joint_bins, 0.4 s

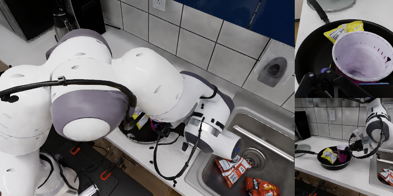R joints -40 31 -5 -117 48 97 25, 435 -168 116, 14 86 -49, 98 -18 -3, 82. Camera 38 -383 887, 47 33 -82, 58 -82 0

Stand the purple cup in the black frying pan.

128 138 129 131 129 132 123 241
